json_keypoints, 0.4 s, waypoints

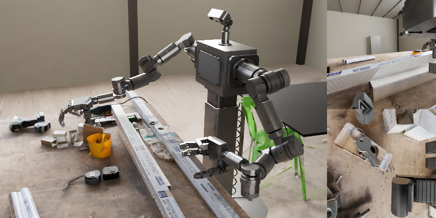R 733 -306 71, 8 15 -98, -78 63 3, 112, tips -60 -34 151, -97 -161 147, -73 -182 144, -6 -90 64. L 367 427 130, 93 1 -36, 13 -94 32, 129, tips -62 47 146, -94 191 126, -74 219 119, -11 105 32. Camera 943 1678 861, -32 -88 -34, -94 34 0
{"right": {"points": [723.2, -324.7, 189.3, 784.3, -347.6, 68.9, 681.6, -264.8, 73.4], "thumb": [-59.9, -34.3, 150.9], "index": [-97.0, -161.3, 147.0], "middle": [-73.2, -182.2, 143.7], "ring": [-5.6, -90.2, 64.5]}, "left": {"points": [254.9, 425.9, 173.2, 376.4, 356.5, 153.6, 357.4, 496.6, 106.6], "thumb": [-61.6, 47.2, 146.5], "index": [-94.4, 191.4, 126.2], "middle": [-73.8, 219.1, 119.3], "ring": [-11.1, 104.9, 32.3]}}

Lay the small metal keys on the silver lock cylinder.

{"right": {"points": [724.5, -329.2, 180.1, 785.3, -351.8, 59.0, 681.3, -268.2, 64.8], "thumb": [-59.4, -34.5, 150.7], "index": [-96.6, -160.8, 147.0], "middle": [-72.8, -181.7, 143.8], "ring": [-5.6, -90.0, 63.8]}, "left": {"points": [254.9, 426.1, 173.1, 376.3, 356.6, 153.6, 357.5, 496.7, 106.5], "thumb": [-61.7, 47.1, 146.5], "index": [-94.7, 191.8, 126.1]}}
